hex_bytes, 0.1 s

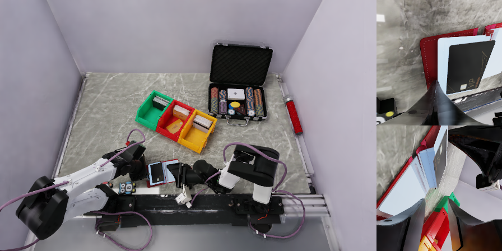R -49 918 323, -90 42 10, -43 -90 -6, 34. L -157 942 299, 29 93 23, 92 -34 20, 0. Camera 960, 2 86 51, 100 -2 0

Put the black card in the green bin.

7F97FE801800800800991800800800800800800FFF
